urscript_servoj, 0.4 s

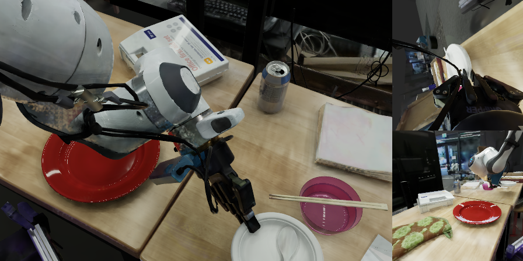R joints 16 -3 -1 -146 -57 109 53, 401 -83 83, -2 -82 -57, 2 57 -82, 16. Camera 142 -252 719, 39 48 -78, 78 -63 0
servoj([0.2804, -0.0535, -0.0161, -2.5494, -0.9888, 1.8951, 0.9247])
rq_move(208)

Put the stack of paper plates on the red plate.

servoj([0.2852, -0.0533, 0.0024, -2.5543, -0.9786, 1.8905, 0.9333])
rq_move(255)
